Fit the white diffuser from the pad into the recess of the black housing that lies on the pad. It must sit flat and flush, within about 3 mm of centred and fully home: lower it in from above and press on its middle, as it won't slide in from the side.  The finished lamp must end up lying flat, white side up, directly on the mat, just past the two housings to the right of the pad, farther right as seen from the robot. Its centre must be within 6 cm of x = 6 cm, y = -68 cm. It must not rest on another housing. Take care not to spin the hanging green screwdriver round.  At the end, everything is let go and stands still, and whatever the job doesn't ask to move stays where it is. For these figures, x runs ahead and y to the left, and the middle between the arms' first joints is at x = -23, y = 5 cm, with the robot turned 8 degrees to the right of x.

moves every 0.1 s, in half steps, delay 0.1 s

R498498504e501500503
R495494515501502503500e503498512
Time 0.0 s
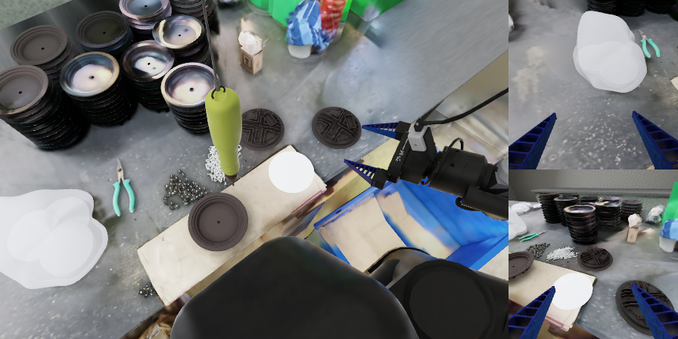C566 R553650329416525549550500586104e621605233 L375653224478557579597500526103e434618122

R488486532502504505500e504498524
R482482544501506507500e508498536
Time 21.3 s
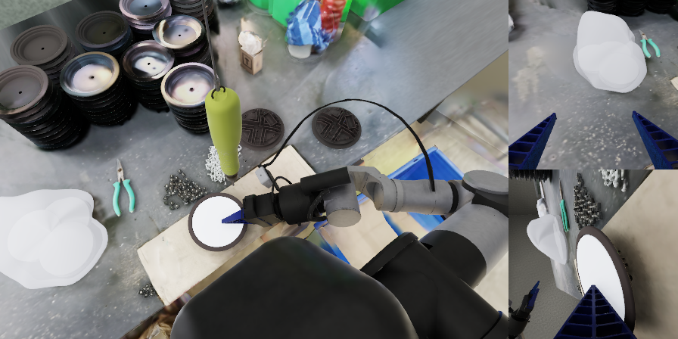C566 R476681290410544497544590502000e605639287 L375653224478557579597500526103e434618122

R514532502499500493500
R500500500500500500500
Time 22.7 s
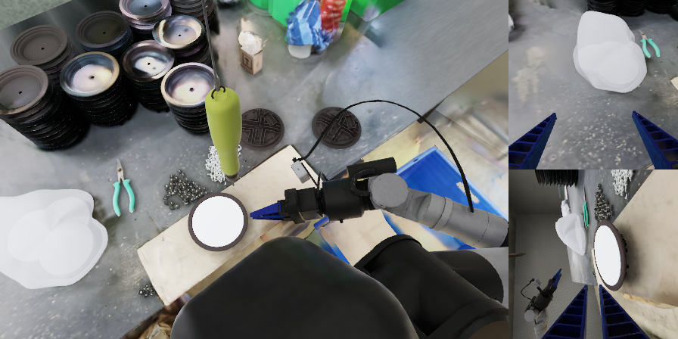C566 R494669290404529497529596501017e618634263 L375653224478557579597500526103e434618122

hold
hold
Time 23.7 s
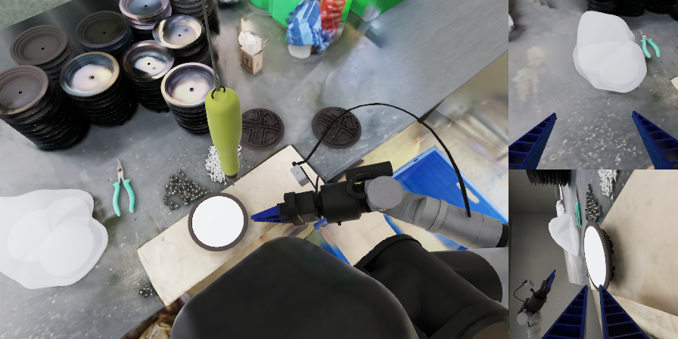C566 R495675290405532497532595502017e617636263 L375653224478557579597500526103e434618122

R497524501
R494520499
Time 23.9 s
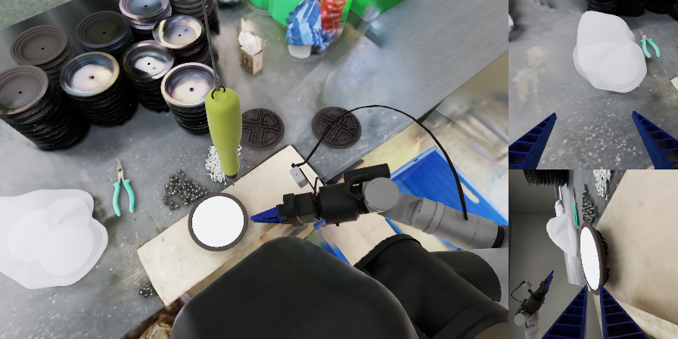C566 R495678290405532497532595502017e616638263 L375653224478557579597500526103e434618122

R489520499
R485516500
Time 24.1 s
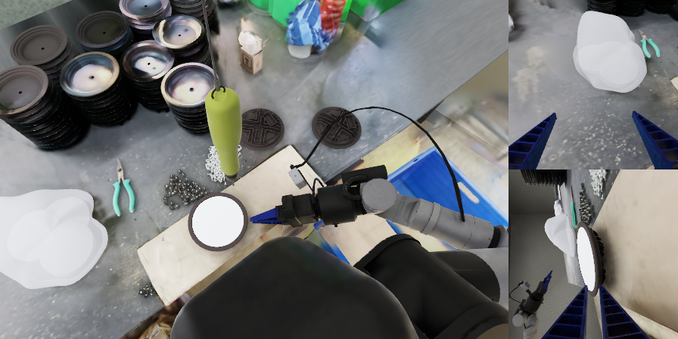C566 R494680290405532497532595502017e615639263 L375653224478557579597500526103e434618122

R482510501
R480508500
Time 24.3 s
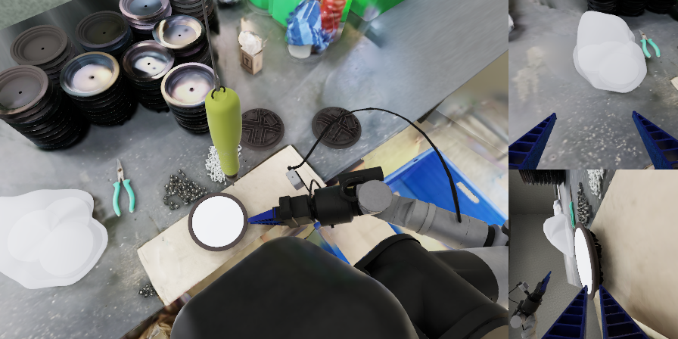C566 R492681290405532497532595502017e615641264 L375653224478557579597500526103e434618122

R479508502
R487504500498500499482
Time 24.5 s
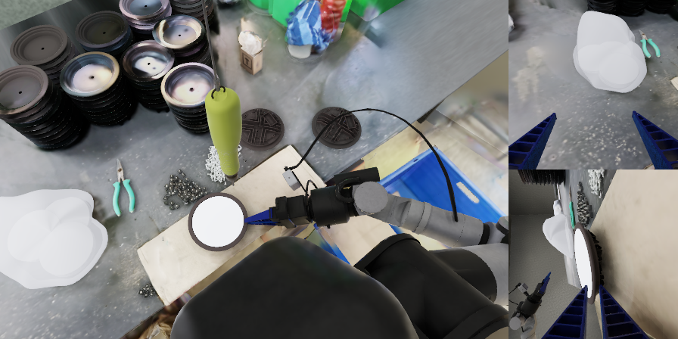C566 R490682290405532497532595502017e614641266 L375653224478557579597500526103e434618122

R496502500499500497482
R500502500501500498493
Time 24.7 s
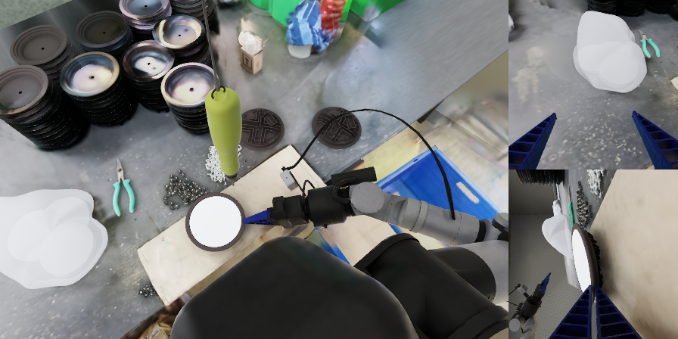C566 R489682290405532497532595501006e613642267 L375653224478557579597500526103e434618122

hold
hold
